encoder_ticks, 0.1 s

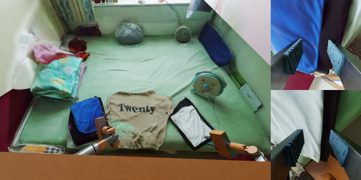R joints 92 -60 -88 -53 67 48 19, 352 -505 53, 42 28 -87, -75 -44 -50, 41. L joints -88 -96 138 -70 40 88 10, 388 288 105, 31 51 -80, -82 -28 -50, 39. Torso joints 134. Base. Camera 61 0 1010, 61 2 -79, 3 -100 -1
3099,1361,1043,1441,2811,2599,2261,41,1043,956,3619,1247,2503,3046,2157,39,134,0,0,2048

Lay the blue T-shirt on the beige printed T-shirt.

3104,1358,1042,1449,2811,2596,2256,39,1042,957,3617,1253,2502,3041,2155,38,134,0,0,2048
